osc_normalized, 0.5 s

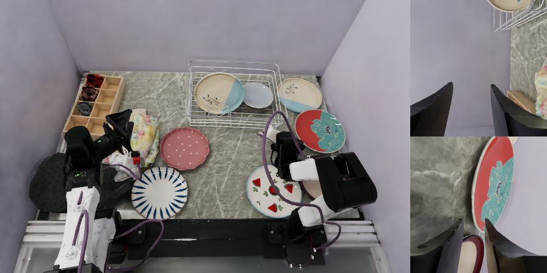R 330 -357 61, 79 -40 -47, 30 -40 86, 29. L 282 240 277, 70 -70 -12, -17 0 -99, 50. Camera -187 50 964, 51 -4 -86, -1 -100 4

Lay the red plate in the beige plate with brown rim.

[0.088, -0.162, -0.177, 0.011, 0.018, -0.010, 0.31, 0.000, 0.000, 0.000, 0.000, 0.000, 0.000, -0.15]
